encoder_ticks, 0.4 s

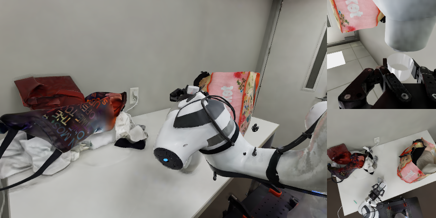R joints -45 -71 96 -145 -41 121 124, 432 120 331, 55 -79 27, 82 57 -1, 46. Camera 35 579 440, 74 -60 -32, -61 -79 7
1540,1243,3142,397,1579,3425,3461,46

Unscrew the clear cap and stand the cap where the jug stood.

1525,1245,3145,420,1578,3416,3444,6
